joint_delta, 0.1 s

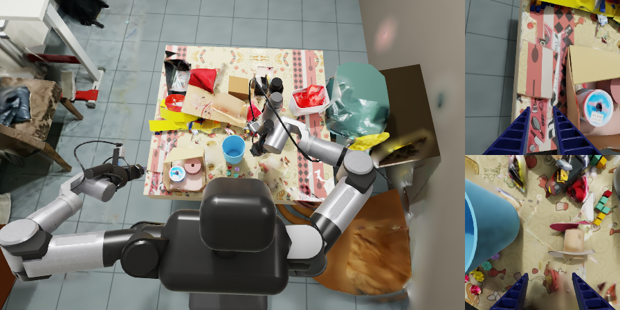R joints -80 -60 76 -104 -80 66 -57, 404 -136 103, 19 17 -97, 53 -85 -5, 53. L joints 61 97 30 -124 87 18 63, 306 372 111, 51 -24 -82, 5 -95 31, 29. Camera 13 -11 1206, 31 0 -95, 3 -100 1

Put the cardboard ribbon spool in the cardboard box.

R511523479549503528485499 L500500500500500500500499
